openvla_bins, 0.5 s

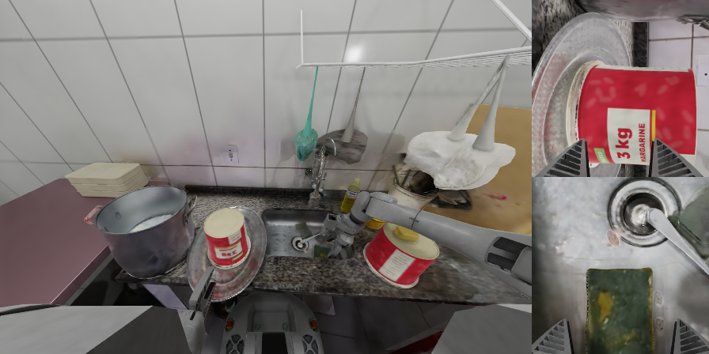R 317 358 744, -20 79 59, 33 -51 80, 89. L -174 323 470, 5 -27 96, 1 -96 -27, 55. Base. Camera 774, -1 -84 -54

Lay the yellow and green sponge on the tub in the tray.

125 150 143 126 124 127 193 128 128 128 128 128 128 119 128 128 128
